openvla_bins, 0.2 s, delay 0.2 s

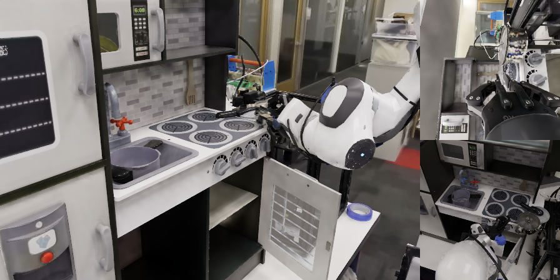R 149 -76 1026, -41 -30 86, 1 94 33, 22. Camera 886, 1 -93 -36

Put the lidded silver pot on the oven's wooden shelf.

123 129 146 128 128 128 63
